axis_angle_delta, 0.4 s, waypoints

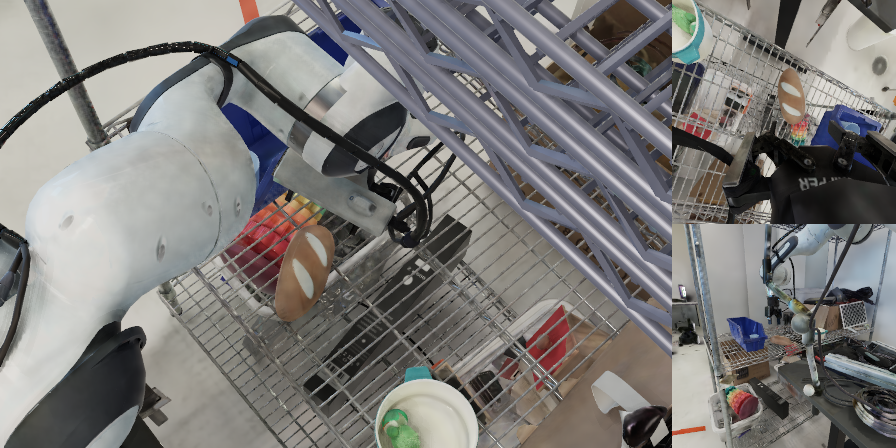R 668 156 114, -26 8 -96, -44 88 19, 89. Camera 357 -274 1140, 28 35 -89, 79 -61 0

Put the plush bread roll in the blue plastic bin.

position: 1.5 0.5 -1.4; rotation: -0.06 0.33 0.94 3.4
